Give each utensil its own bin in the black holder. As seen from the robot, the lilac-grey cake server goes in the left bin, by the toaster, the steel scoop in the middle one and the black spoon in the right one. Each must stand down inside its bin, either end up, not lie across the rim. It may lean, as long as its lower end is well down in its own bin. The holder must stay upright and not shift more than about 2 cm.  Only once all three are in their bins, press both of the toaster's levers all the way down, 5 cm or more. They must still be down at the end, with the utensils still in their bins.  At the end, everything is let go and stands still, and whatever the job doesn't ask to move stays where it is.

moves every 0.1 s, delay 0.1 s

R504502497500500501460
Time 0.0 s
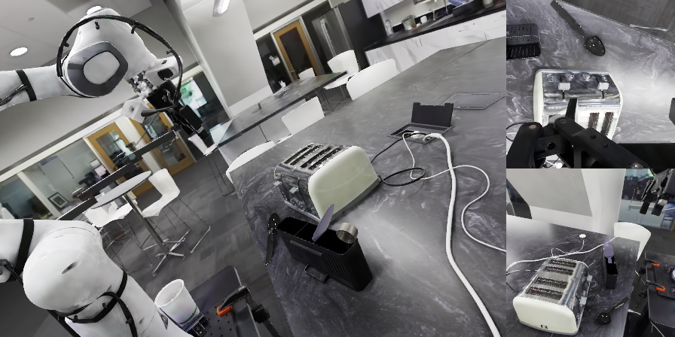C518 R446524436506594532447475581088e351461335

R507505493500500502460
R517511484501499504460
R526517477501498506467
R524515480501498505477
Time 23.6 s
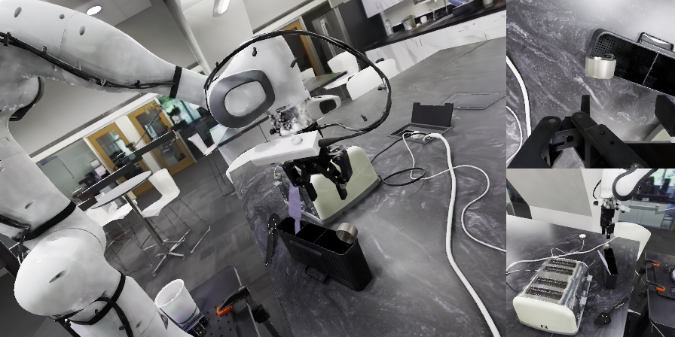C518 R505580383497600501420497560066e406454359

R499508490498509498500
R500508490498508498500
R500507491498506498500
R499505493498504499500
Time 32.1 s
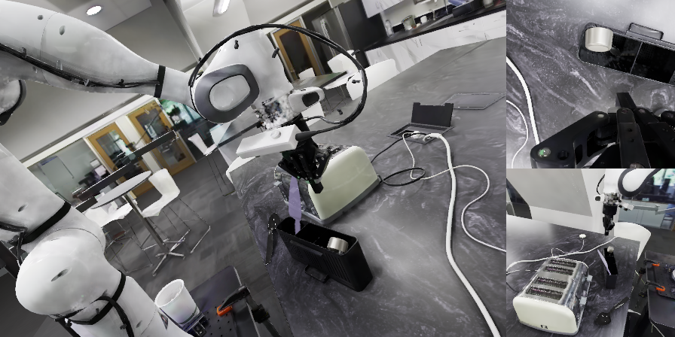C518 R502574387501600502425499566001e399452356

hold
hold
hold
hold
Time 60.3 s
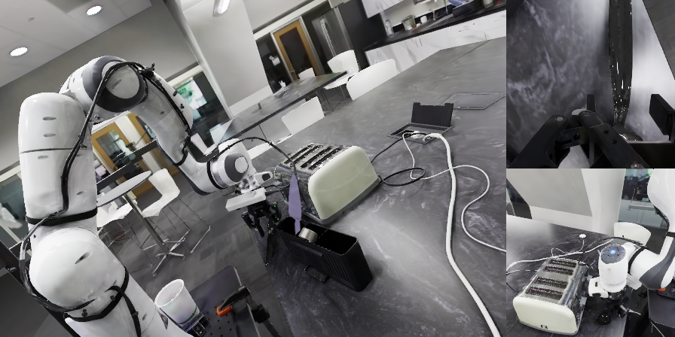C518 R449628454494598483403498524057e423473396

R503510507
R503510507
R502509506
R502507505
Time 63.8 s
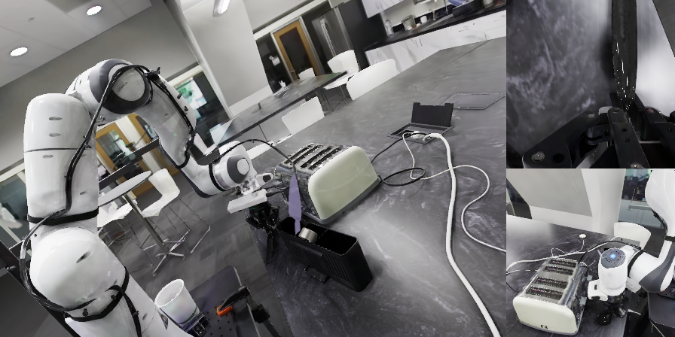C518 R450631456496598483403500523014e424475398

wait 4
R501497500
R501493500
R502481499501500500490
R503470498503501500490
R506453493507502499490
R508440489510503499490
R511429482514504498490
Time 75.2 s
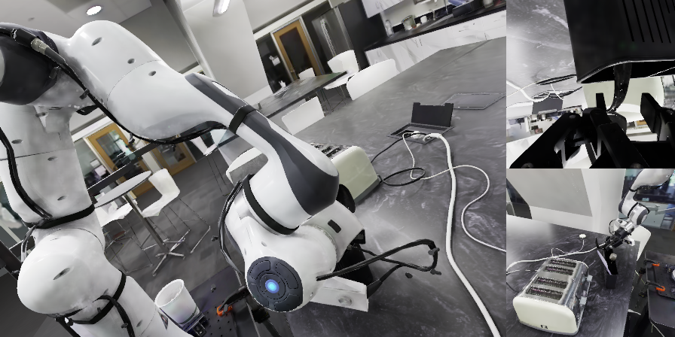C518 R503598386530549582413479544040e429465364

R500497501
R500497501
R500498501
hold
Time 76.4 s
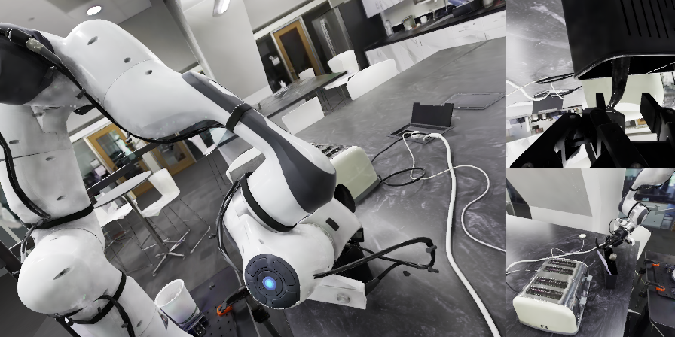C518 R503597386530549582413479545040e428463364

R490465485496502503500
R488453490495504504500
R487438505492506505500
R486428517491508506500
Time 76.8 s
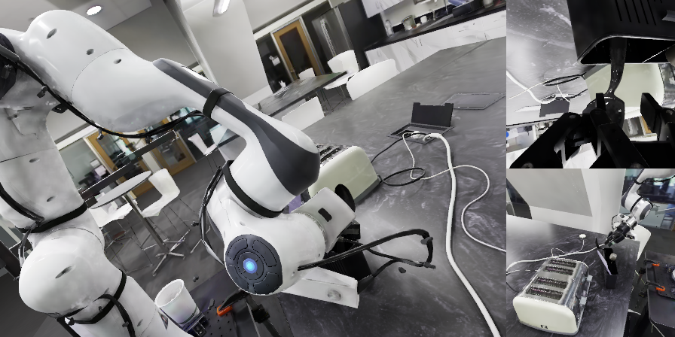C518 R502591382531555578415478549040e418458358

R485421529490509507500
R483417535489510507500
R482424542488510507500
R481433545487511507500
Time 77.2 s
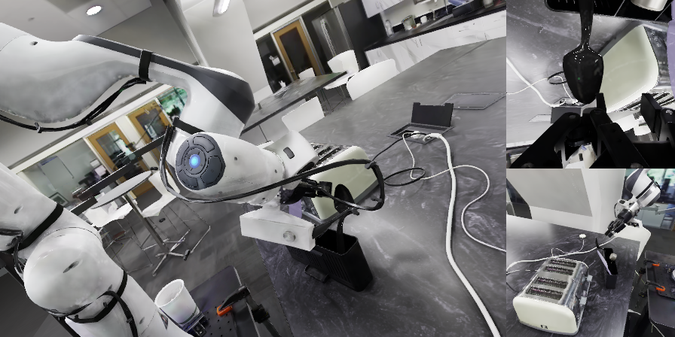C518 R500570389532567567423477559040e391452345

R481452545488510507500
R482471541489509507500
R484485537489508508500
R489497522491506507500
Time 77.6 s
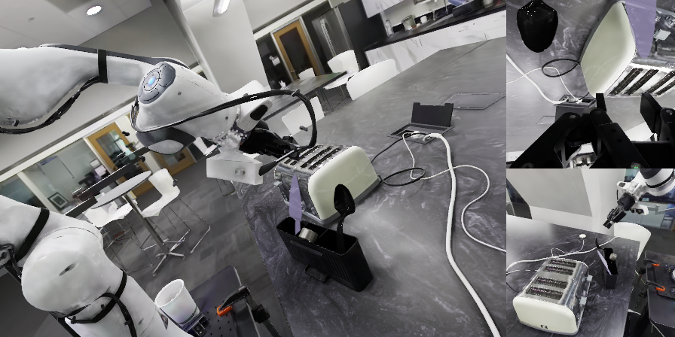C518 R495553406534576556430480569040e374453341

R491503523491506507500
R492505527490506507500
R492506535489506508500
R495506529491504507500
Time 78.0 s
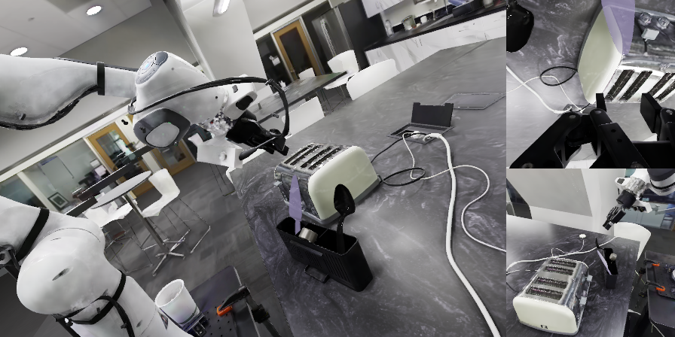C518 R491551415533581548436482575040e370453345

R497512531491505507500
R498518532490506508500
R498523538489507509500
R500521531491505508500
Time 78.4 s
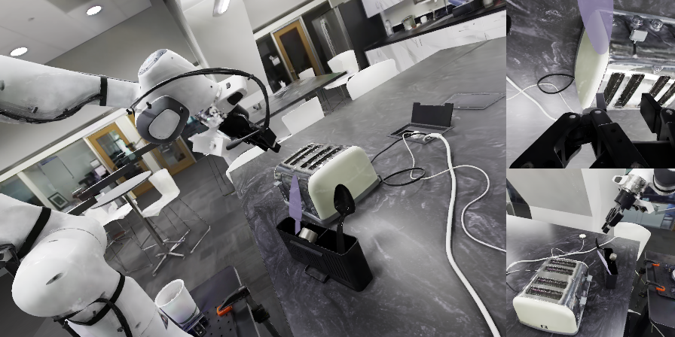C518 R488551425532586540441485580040e370453351

R501527531491505509500
R502533530490505510500
R500538533489506511500
R499545534489506512500
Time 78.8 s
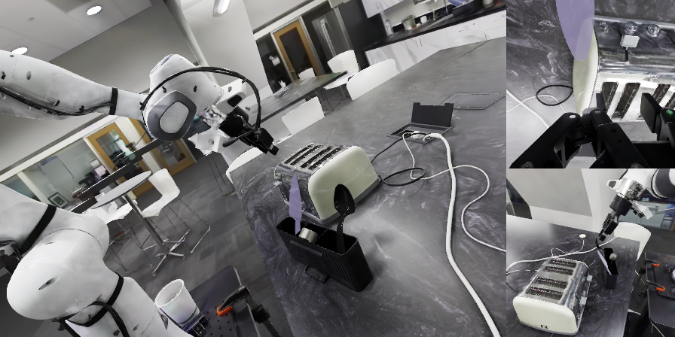C518 R485556434531590531447490584040e375452358

R499550532489507512500
R500551527489507512500
R502543520491506511500
R503538517493505510500
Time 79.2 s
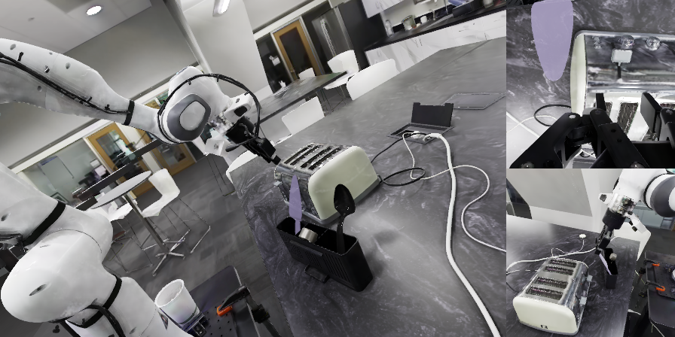C518 R483567443527594520453495588040e385452365

R503533514493504510500
R503531512493504509500
R502528510493503508500
R502525508494503507500
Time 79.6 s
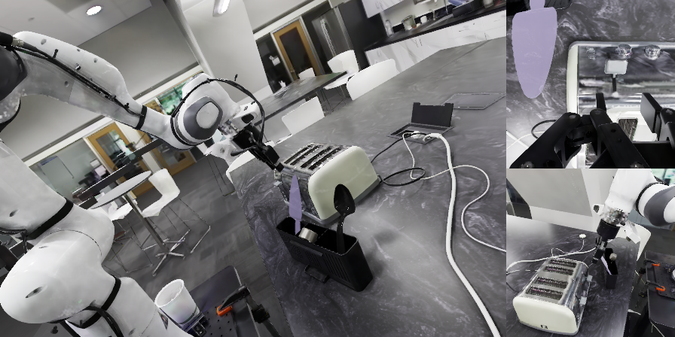C518 R483574448523596515457496590040e395453368

R502522505495502507500
R502520503495502506500
R502519502495502506500
R502518502494502506500
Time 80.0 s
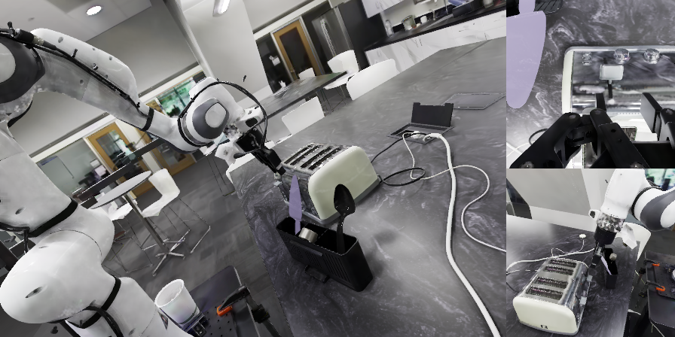C518 R483578450521597512459497591040e401454369

R501518503494502506500
R501516502495501505500
R501514501496501505500
R501512499496500505500
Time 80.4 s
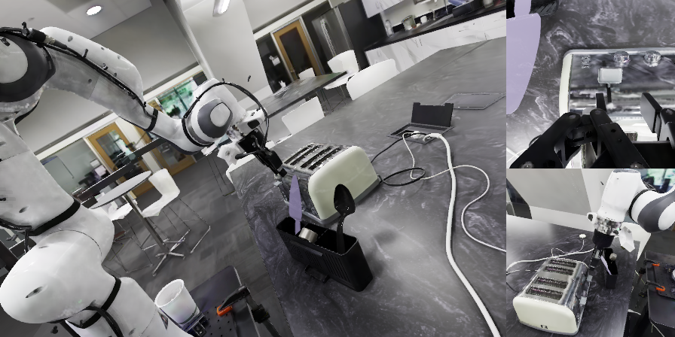C518 R483580451519598510461498592040e404455370

R501511498496500504500
R501510497496500504500
R501509497496500504500
R501508498496500503500
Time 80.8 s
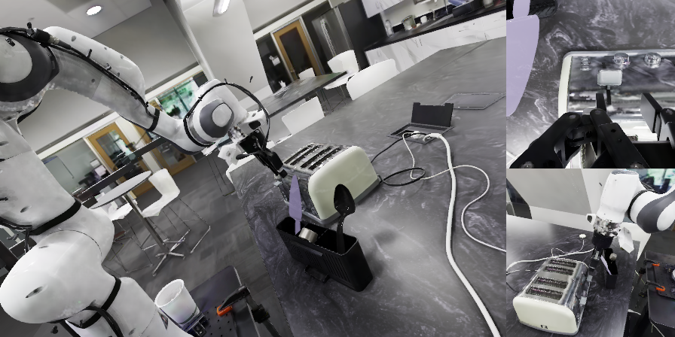C518 R482581451518598509461498592040e406455370

R502506499498500502500
R502504500
R501502499
R501500498
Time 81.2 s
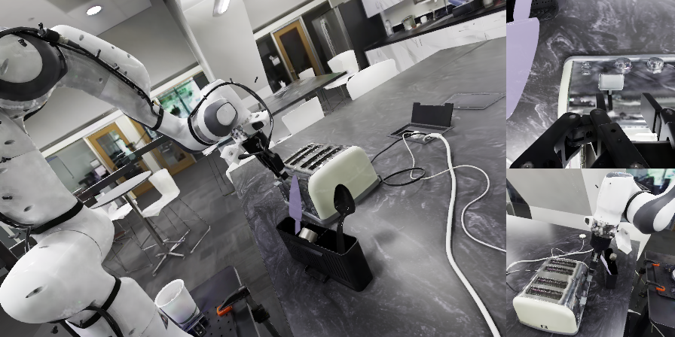C518 R483584451516599507461499592040e408456371

R501498497
R501498497
R501498498
R500498498
R500498498
R500498498
R500498498
R500498498
R499499499
hold
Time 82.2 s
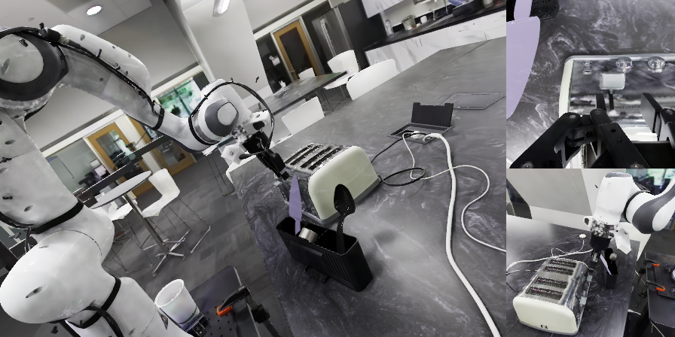C518 R483583451516598507461500592040e409456371

R498500499
R498501499
R498501499
R498501499
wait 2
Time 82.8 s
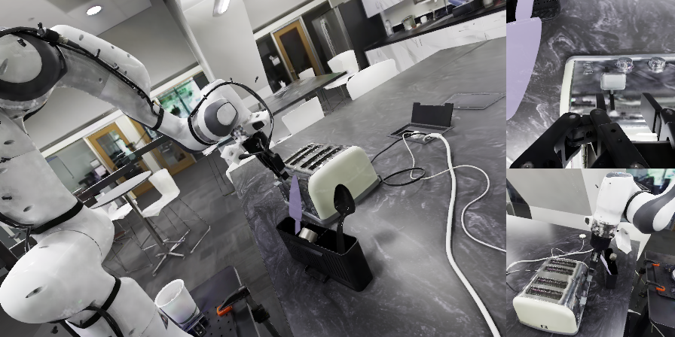C518 R483583451516598507461500592040e408456371

hold
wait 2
R501503502500500500460
R501507502500500500460
R502516503500500500464
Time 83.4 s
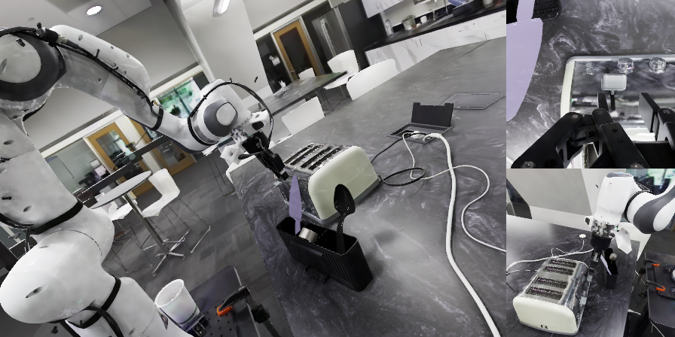C518 R483583451516598507461500592032e408456371

R503526504500500501474
R504537506501500501483
R504544509502500502493
R503548509502500502500
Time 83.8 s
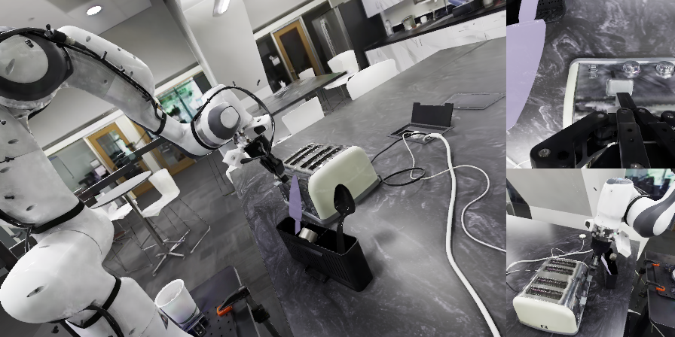C518 R483588449517598505460502592001e411457371

R502548509502500502500
R502546509
R502544510
R502542510
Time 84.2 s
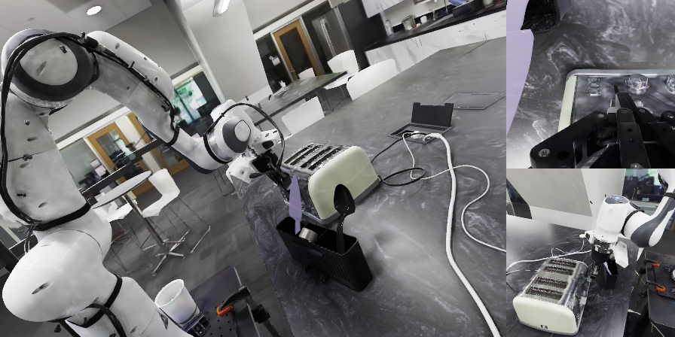C518 R483600449517598505460502591001e420461374

R503541510
R503535510
R504530510
R504522510
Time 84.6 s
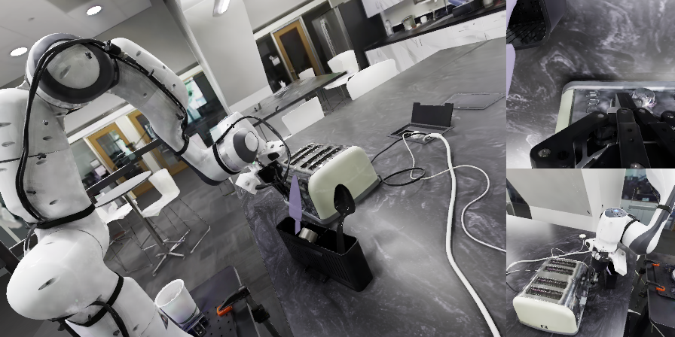C518 R482609449517598505460502591001e425465377

R504515509
R503503510
R502493511
R498477517
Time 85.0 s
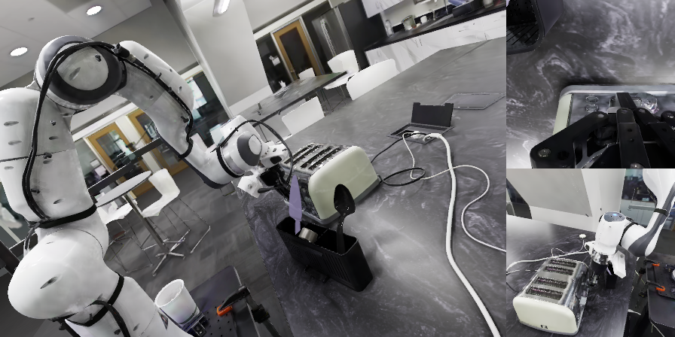C518 R483611450516599506460501592001e426466378

R493463522
R487451530
R484445535
R483455539
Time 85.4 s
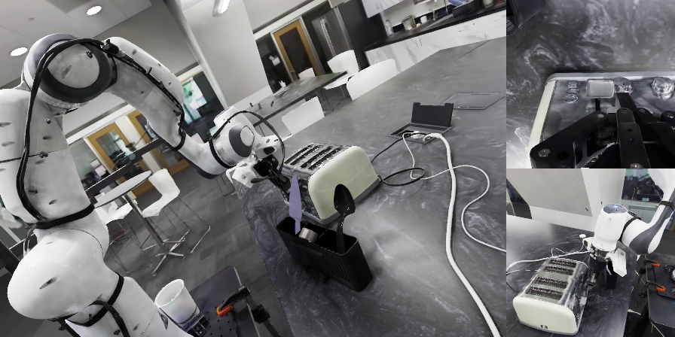C518 R481602457517598508461500592001e422464378

R482467541
R483480540
R484496542
R486507544500501503500
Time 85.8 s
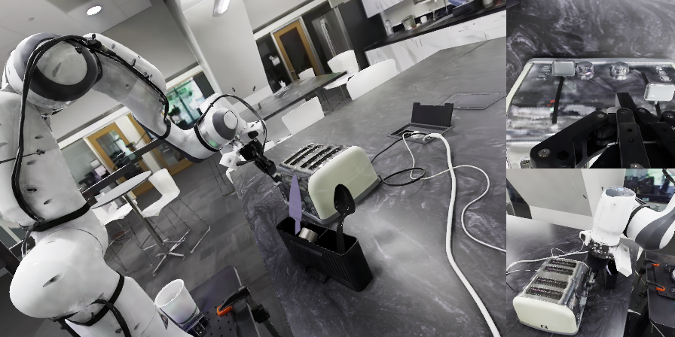C518 R475590468518598507459501591001e416461379

R490522538500502503500
R495534530499501503500
R501543519499501503500
R504546512499501503500
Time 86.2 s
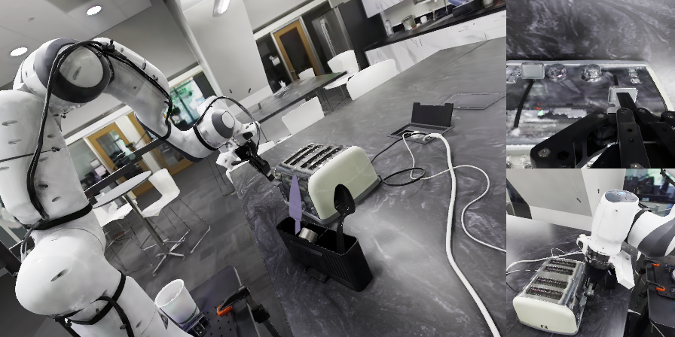C518 R471593477518598507459501591001e418464383

R506536510
R505533510
R504530510
R503529510
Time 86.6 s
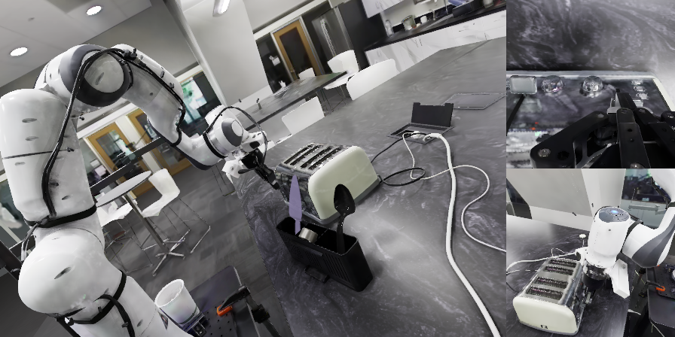C518 R471602477516599506459501591001e423468387

R502524510
R502523509
R503521509
R503521509
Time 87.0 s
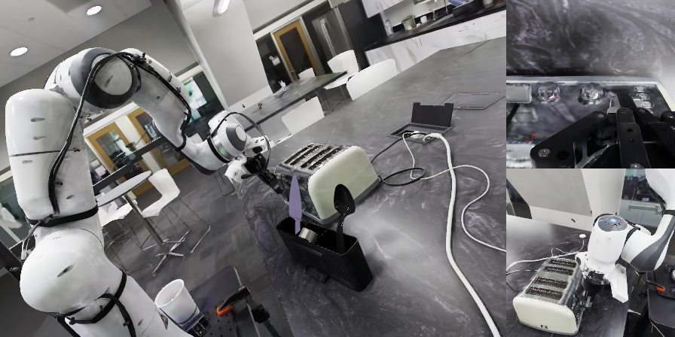C518 R471606477516599506459501591001e425470389

R503521509
R503520509
R502520509
R502520508
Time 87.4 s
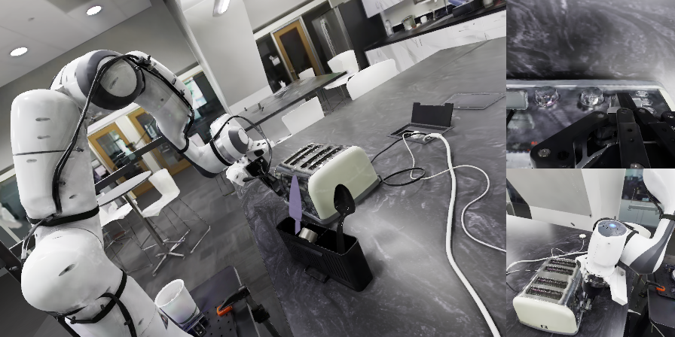C518 R471609477516599506459501591001e426471390

R502517508
R503514508
R503512508
R503511508
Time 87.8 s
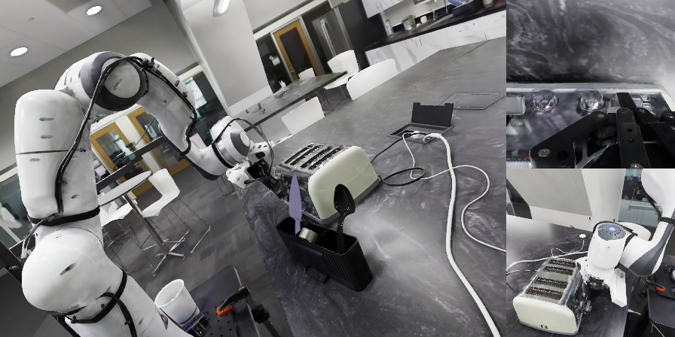C518 R471611477516599506459501591001e427472391

R503511508
R502511508
R502510507
R501508505
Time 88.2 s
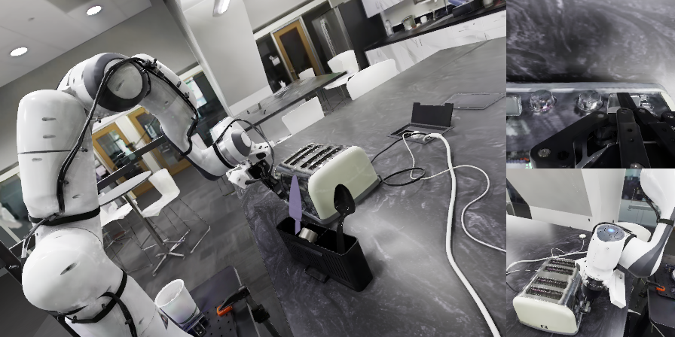C518 R471612478516599506460501591001e427473391

R501507503
R500507501
R500507501
R499507500
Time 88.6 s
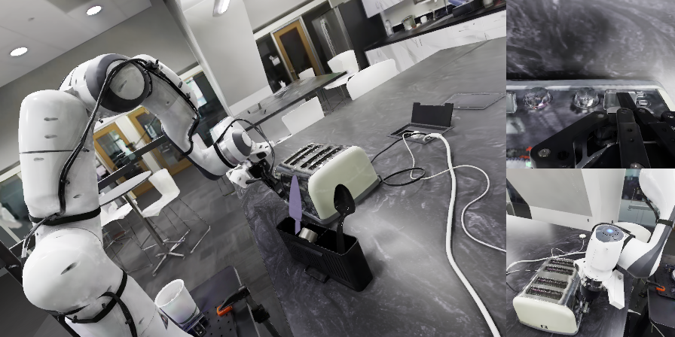C518 R472612480516598507460500592001e428474392

R499507499
R499507499
R498503499500500501540
R497499498500500501540
R494487497500500501540
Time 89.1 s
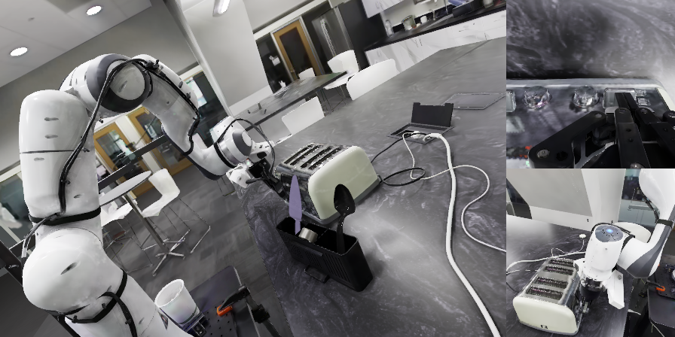C518 R472612480516598507460500592008e428474392

R492475495500500501540
R486457492500500501540
R482441487499500501540
R475430476498500500540
